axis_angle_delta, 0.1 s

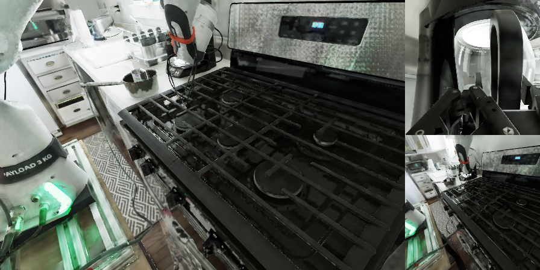R 646 331 149, 49 68 -55, -81 59 0, 45. Camera 114 -512 377, 44 67 -60, 78 -62 -13

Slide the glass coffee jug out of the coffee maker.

position: -0.2 -0.1 0.2; rotation: -0.92 -0.31 -0.23 0.2; gripper: 4.5
